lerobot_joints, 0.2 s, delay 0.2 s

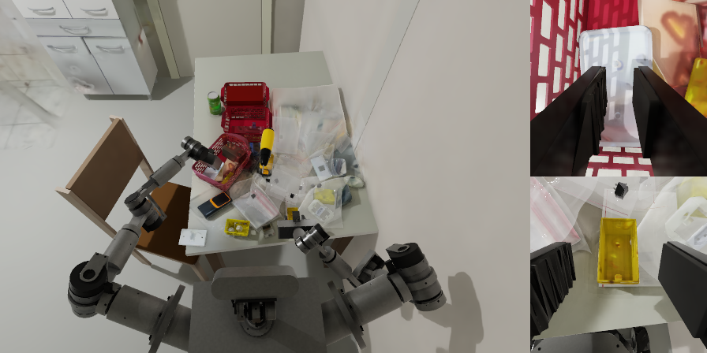R joints 123 -102 -111 -113 -18 108 39, 351 -157 99, 64 -4 -77, -1 -100 4, 60. L joints 15 86 -43 -32 -56 66 -11, 651 193 64, 29 -16 -94, -48 -88 0, 19. Camera -148 -11 1242, 53 -3 -85, -4 -100 1
{"right_j1.pos": 122.7, "right_j2.pos": -102.5, "right_j3.pos": -111.1, "right_j4.pos": -112.7, "right_j5.pos": -17.9, "right_j6.pos": 108.3, "right_j7.pos": 39.0, "right_grip.pos": 84, "left_j1.pos": 15.4, "left_j2.pos": 85.8, "left_j3.pos": -42.9, "left_j4.pos": -31.5, "left_j5.pos": -56.1, "left_j6.pos": 66.5, "left_j7.pos": -10.7, "left_grip.pos": 26}

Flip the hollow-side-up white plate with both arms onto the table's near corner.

{"right_j1.pos": 122.7, "right_j2.pos": -102.5, "right_j3.pos": -111.1, "right_j4.pos": -112.7, "right_j5.pos": -17.9, "right_j6.pos": 108.3, "right_j7.pos": 39.0, "right_grip.pos": 84, "left_j1.pos": 20.1, "left_j2.pos": 86.4, "left_j3.pos": -45.6, "left_j4.pos": -34.6, "left_j5.pos": -51.1, "left_j6.pos": 61.0, "left_j7.pos": -10.8, "left_grip.pos": 25}
